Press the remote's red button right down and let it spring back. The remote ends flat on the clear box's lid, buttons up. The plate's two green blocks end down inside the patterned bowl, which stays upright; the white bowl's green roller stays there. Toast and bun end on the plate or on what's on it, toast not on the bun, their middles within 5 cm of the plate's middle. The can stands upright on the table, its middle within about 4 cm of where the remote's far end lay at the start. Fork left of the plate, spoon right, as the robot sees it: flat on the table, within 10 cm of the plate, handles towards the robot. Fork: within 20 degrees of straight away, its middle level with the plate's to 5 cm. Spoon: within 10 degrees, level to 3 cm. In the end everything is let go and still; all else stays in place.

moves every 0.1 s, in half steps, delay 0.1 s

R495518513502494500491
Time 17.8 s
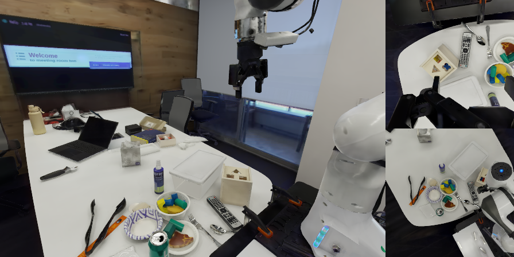C519 R546527401513599506417514445088e625461316

R489534524502488500491
R486562536504482501478
R485580542504480501486
R486592544506478499488
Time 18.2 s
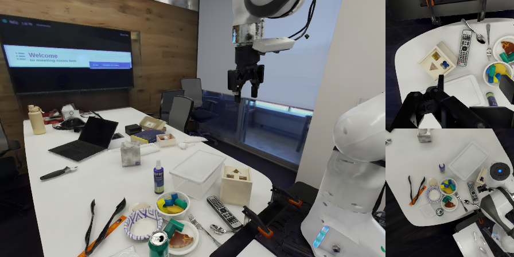C519 R544532404512599507420514442072e624460317

R493570533504482499500
R491570533504482499486
R489572534506480501485
R487582540506478501487
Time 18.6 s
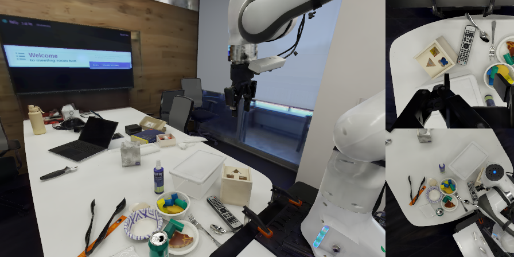C519 R542544408512599509425515436058e622458321

R491566531504482501500
R491568531504480501485
R487572534506478501485
R486582538506476501487
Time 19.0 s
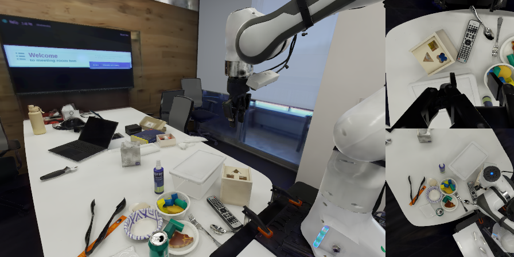C519 R541554413510599512430516430043e618455325

R490566529504482501500
R489570530504482501486
R486572536504480501486
R485582540506478501488
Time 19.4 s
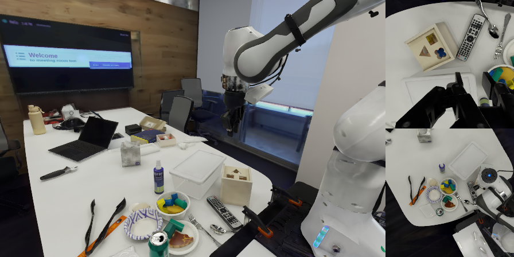C519 R539565416508599515436517425028e614453331

R491566533504482501500
R492572535504482501480
R490576539504480501480
R488584545506478501481
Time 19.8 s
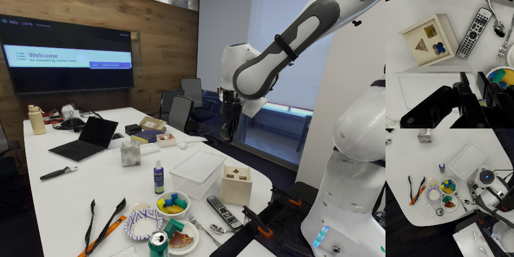C519 R537575420506598518443518420014e607451338

R492568535504484501491
R491574535502482500500
R488576538504482501500
R485584544506478501500
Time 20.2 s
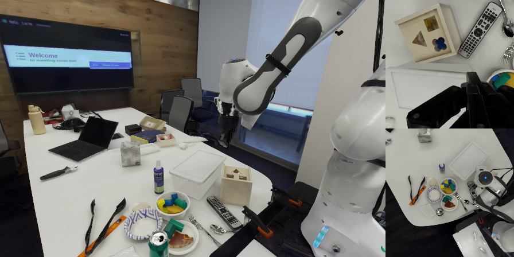C519 R536586424504598520450519416000e599450348

R486568536504484501500
R482574535502486500500
R475576540503484503500
R470584545503482503500
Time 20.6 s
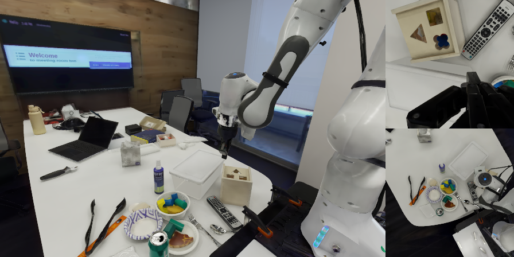C519 R535597428503597522459522412000e592451359

R476570538502488502500
R478576538502488502500
R475582540503486505500
R477592540505484505500
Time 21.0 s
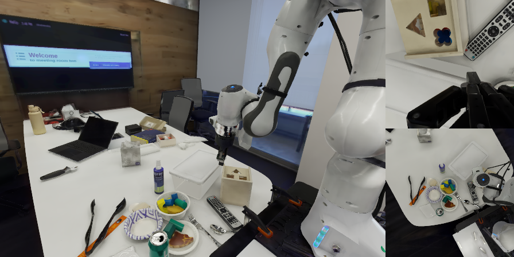C519 R534606431501597524465523409000e586454371

R479574532502488502500
R480582526502488502500
R477586524503484503500
R477594522505482503500
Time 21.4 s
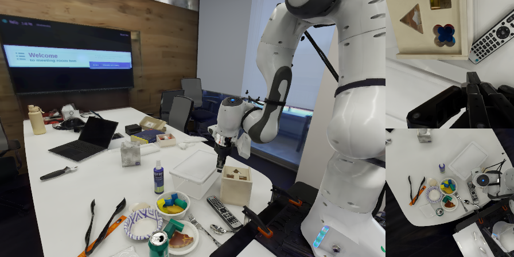C519 R533618435498597525473524407000e578462385

R481578521503486503500
R482584519502492502500
R482588517
R481590512
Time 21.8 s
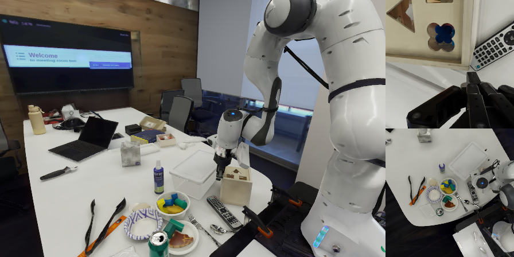C519 R533630435497596527480526405000e570470394

R483570515
R484564519
R485554523
R486548526
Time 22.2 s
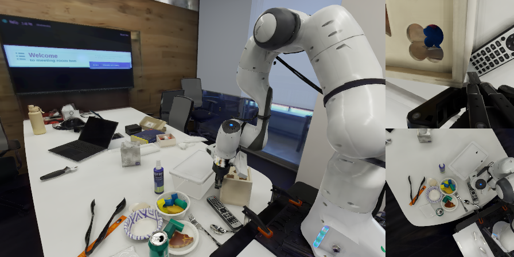C519 R532640435496597526481525405000e567478401

R487536522
R490532520
R490526520
R490524520
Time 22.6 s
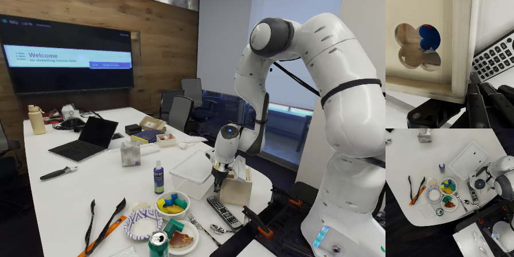C519 R531646437496597526481524405000e567483405

R490522520
R490522520
R491522521
R491522521
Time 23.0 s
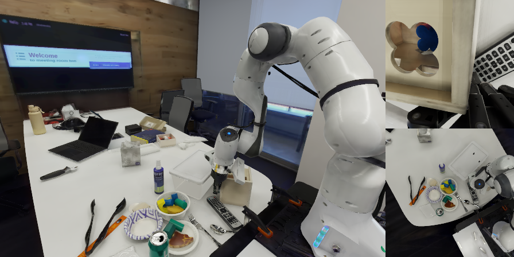C519 R531649437496597526481524405000e566486408

R492516517
R493510515
R493504515
R493502515
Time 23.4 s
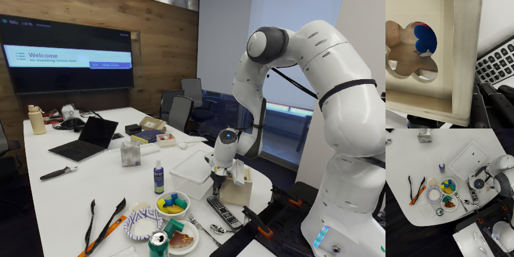C519 R531651438496597525480524405000e566488409

R493500513
R496500511
R497500505
hold
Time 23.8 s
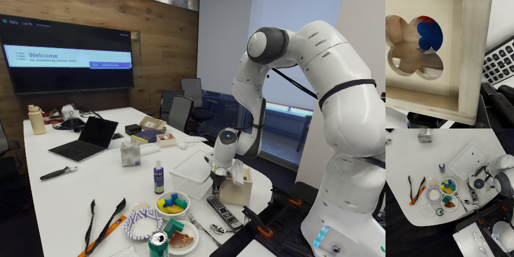C519 R530651440495596527480526405000e567488409

hold
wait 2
R500500502508500500500
R499500504518502500500
R499498504525502499500
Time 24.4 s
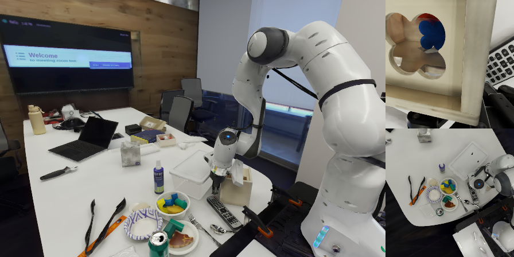C519 R530651441495595530480528406000e567488410

R502496498527502498500
R506494493519500498500
R510492490511500498500
R512492492
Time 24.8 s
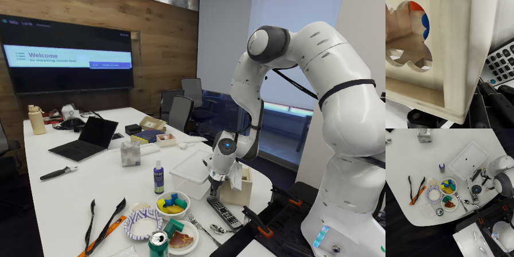C519 R528652442495591541479539410000e566488409

R514492493
R514492493
R512492492
R512492492
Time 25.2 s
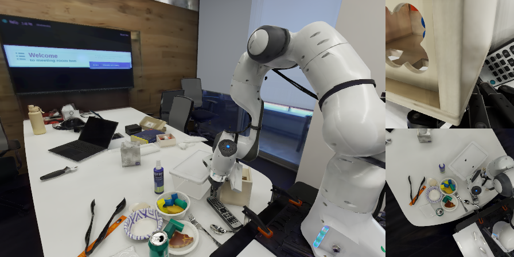C519 R528652442495591542479540411000e566488409

R509490496
R506488499
R504490501
R502492502
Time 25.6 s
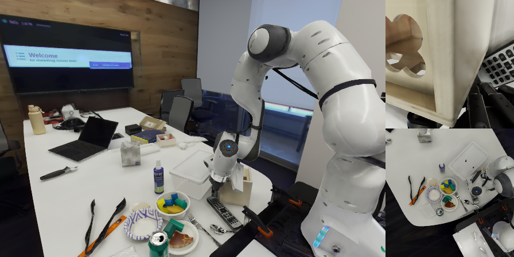C519 R529652441496591542480540411000e566488409

hold
hold
hold
R500504500
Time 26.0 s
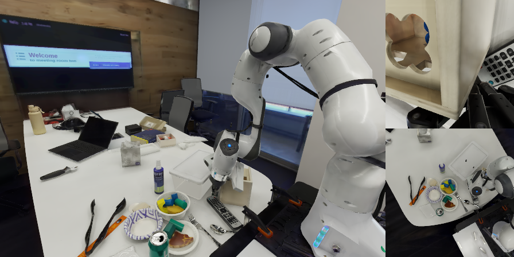C519 R530651441496590542480541411000e567487408

R500504500
R500504500
R500504500
R498504498
R498504498
R498504498
R498504500
R500504500
R500504500
R500504500
R500512500492500500500
R498518500485500501500
R498520500482500500500
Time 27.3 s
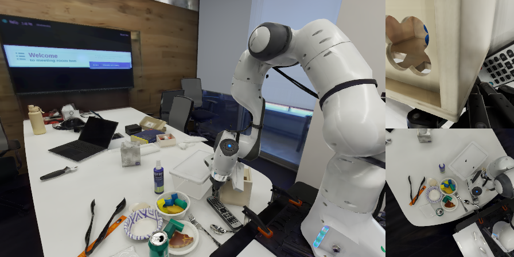C519 R530651441496590542480541411000e566487408

R496524501477498501500
R493526503475498501500
R491526502475496503500
R491522502481496502500
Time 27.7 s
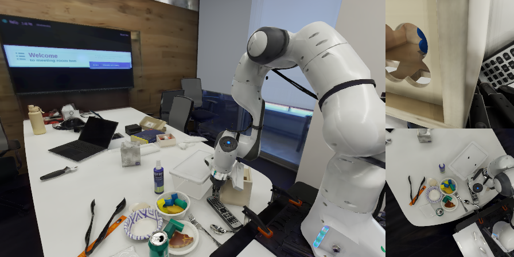C519 R531653440496594534478532408000e566489410

R491516502487496501500
R491510502491496502500
R492506500493496503500
R492504500493496503500
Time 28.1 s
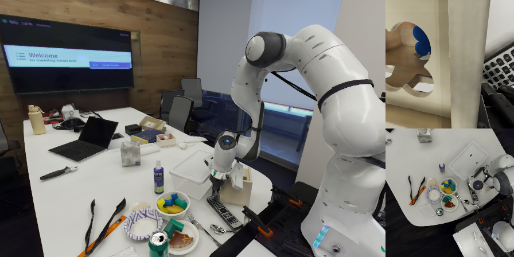C519 R530655440496595530478528407000e566491411

R493502503493496503500
R495502503496496501500
R499504504
hold
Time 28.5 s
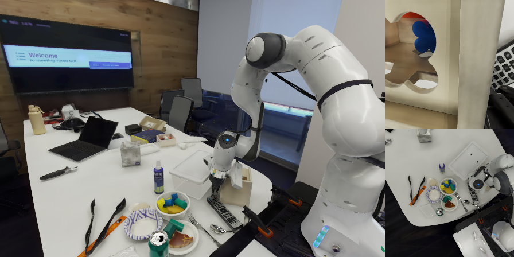C519 R530655441495596528479526406000e567492412

hold
R497500497
R497500497
R497500497
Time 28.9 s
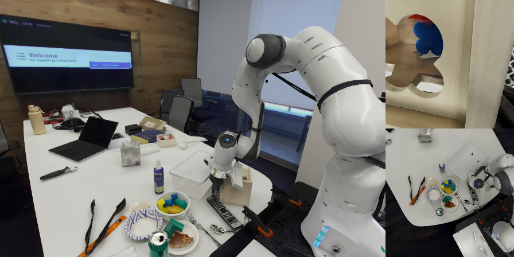C519 R530656441495596527480526405000e567492412

R497500497
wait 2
R498504498
R500508500
R500510500
R502514500
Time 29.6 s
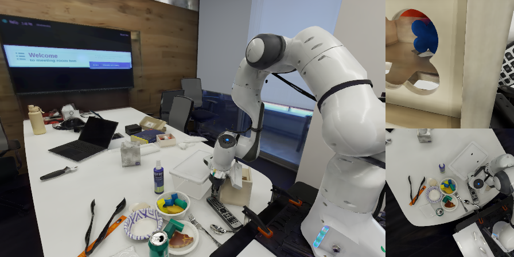C519 R529656441495596527480525405000e567492412

R502518498
R502522498
R503522497
R503520497
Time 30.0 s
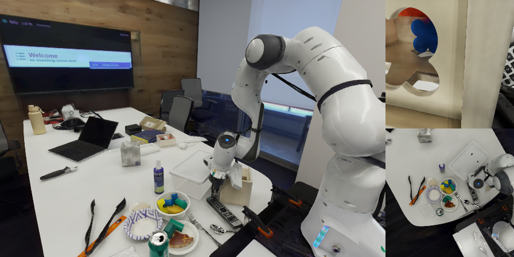C519 R529656441495596527480525405000e567493413

R503520497
R503520497
R503520497
R503520497
R503520497
R503520497
R502504498
R502488498
R501488496
R499488496
R499488496
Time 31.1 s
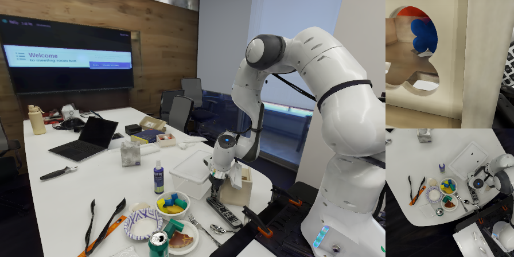C519 R529656441495596527480525405000e567493413

R501488496
R503488497
R503488497
R503488497
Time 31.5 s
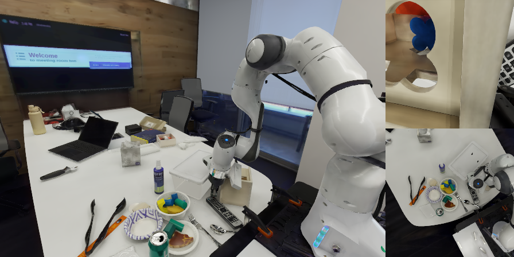C519 R528656441495596527480525405000e567493413

R505488497
R505490497
R506492499
R506494499
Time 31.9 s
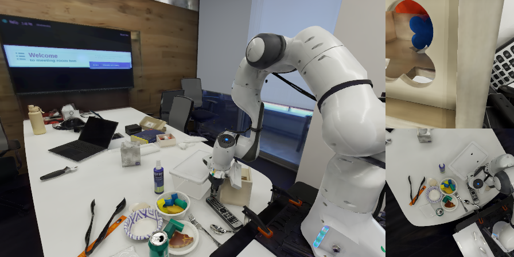C519 R528655440495596527480525405000e567492412

R505494503
R503496505
R503498505
R503500505
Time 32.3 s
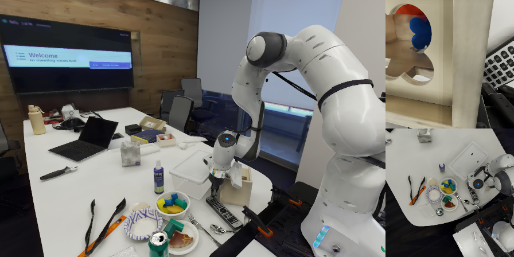C519 R529654440495596527480525405000e567491412

R503502505
R502502502
hold
hold
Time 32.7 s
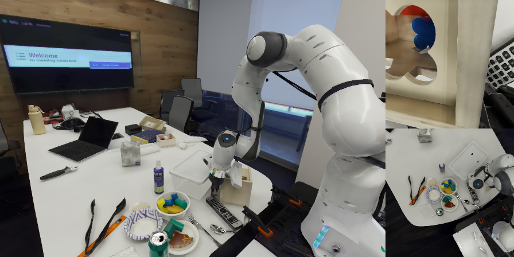C519 R529654440495596527480526406000e567491412

hold
R498504500
R495504497
R495508497
R493510496
R495510497
R497510497
R498510498
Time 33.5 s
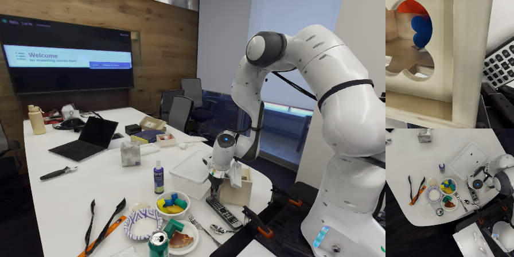C519 R528654440495596528480526406000e567491411

R498510498
R498510498
R498508498
R496506499
R495504503
R493502505
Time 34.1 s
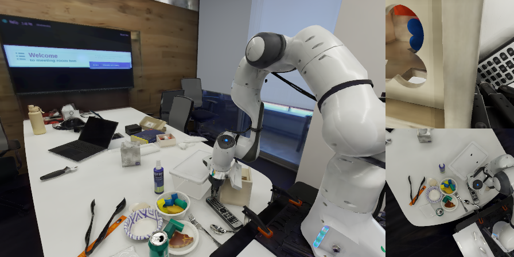C519 R529655439496596527480526405000e566492412

R493500505
R493500503
R496500501
hold
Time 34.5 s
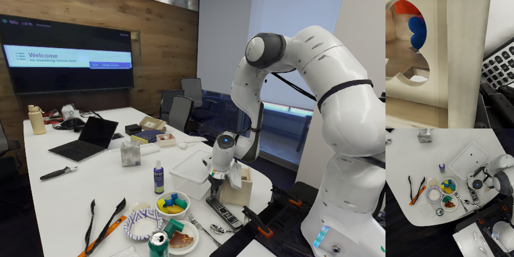C519 R528655440495596528480526406000e566492412

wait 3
R500504500
R500508500
R500512500
R500516498
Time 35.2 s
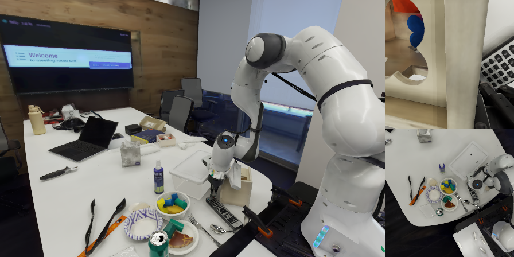C519 R528656440495596527479526406000e566492412

R500518498
R501522496
R501522494
R501520494
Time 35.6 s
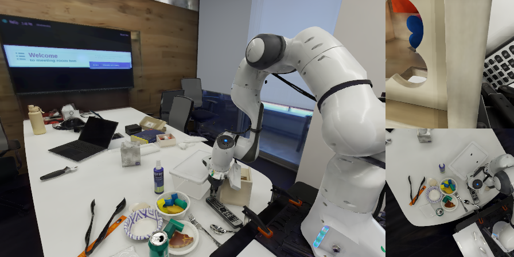C519 R528656440495596527479526406000e567493413

R501520494
R501520494
R501520494
R501520494
R501520494
R501520494
R501500496
R501480496
R501474496
R501470496
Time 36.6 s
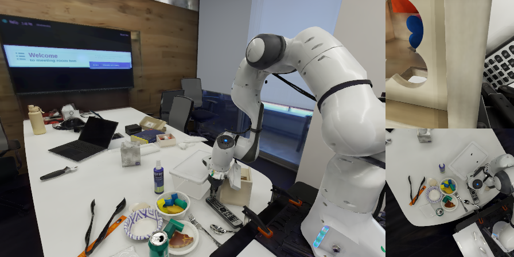C519 R528656440495596527478526406000e567492412

R503436495
R506402493
R508362491
R514332493
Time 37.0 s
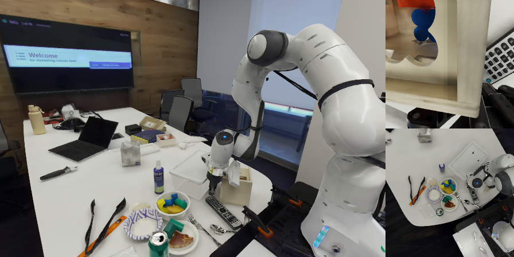C519 R526653440495596527477525406000e567490411

R517360489503496497515
R521370480498508498516
R526386467492520500514
R536406448487530501524
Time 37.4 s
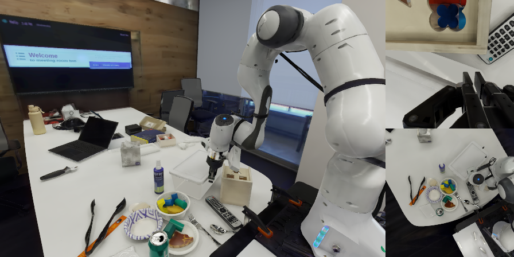C519 R525633442496596526474524407013e570475400

R545418432485536503519
R552444417485540503537
R556464410483542503528
R558484408484544501540
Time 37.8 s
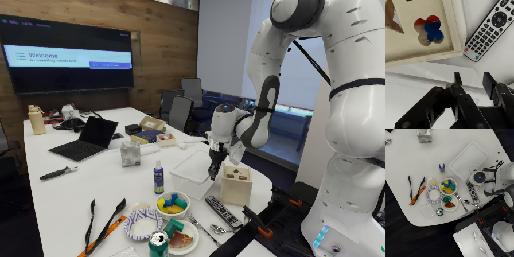C519 R529625435498598519455516412039e574467392

R558496412484546501532
R552512421485548501524
R544524428485548503515
R533540444485550505507
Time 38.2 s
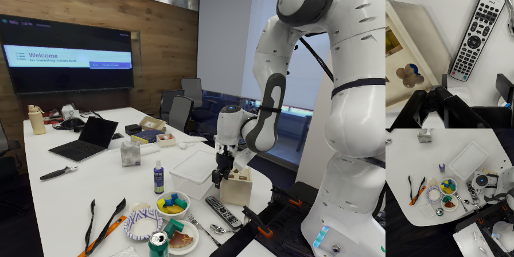C519 R535627424501599511438509422069e577465389

R522556456484550507500
R512576472487542505500
R504586482489530504500
R495584495493520503500
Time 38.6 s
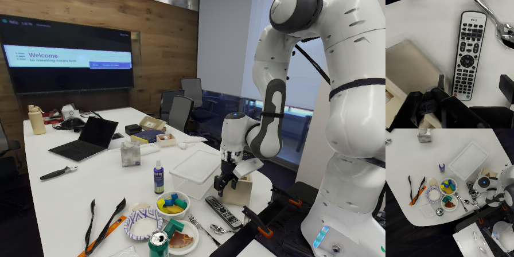C519 R540634416501600502419502441076e573469394

R491564502497512503500
R491554506500506502500
R492544507
R492538507
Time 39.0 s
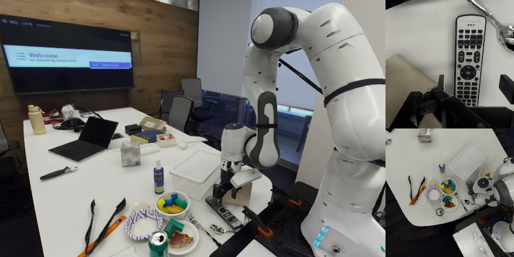C519 R540644415501600499415500447076e564478398

R494532507
R494528507
R494522507
R494520507
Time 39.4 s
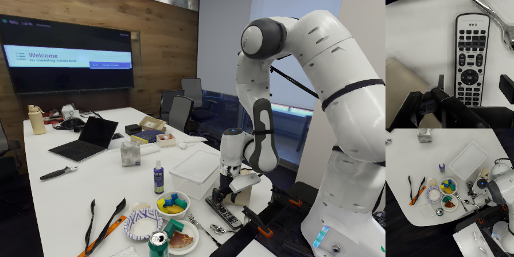C519 R540649415501600499415501447076e558483399

R494518507
R494518507
R495512505
R495506505
